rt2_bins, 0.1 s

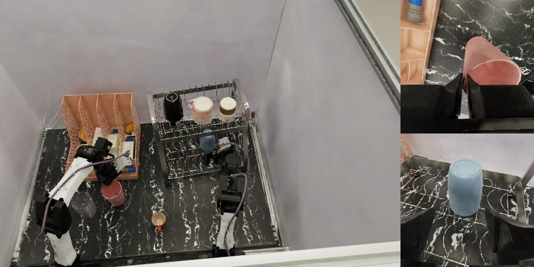R 497 -313 120, 93 37 -6, 37 -93 0, 88. L 338 157 154, 8 -26 -96, -93 -36 2, 5. Camera -320 -183 1419, 57 -5 -82, -8 -100 0

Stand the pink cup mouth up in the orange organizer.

0 128 128 128 128 128 128 0 128 128 128 127 128 128 255
